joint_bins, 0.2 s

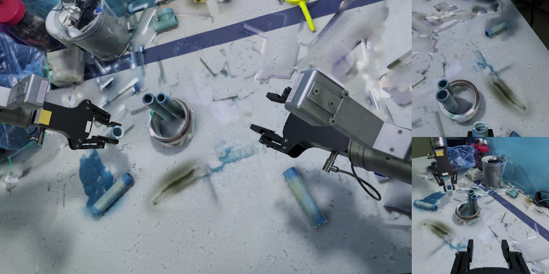R joints 71 97 -119 -122 54 -20 15, 320 -176 159, 54 76 -37, 82 -58 -1, 43. L joints -86 53 115 -89 -42 -3 -55, 373 121 93, -16 -61 -77, -97 26 0, 23. Camera 126 -244 685, 31 28 -91, -10 -94 -33

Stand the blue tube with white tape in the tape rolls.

128 128 128 128 128 128 128 158 136 143 125 118 114 126 145 0
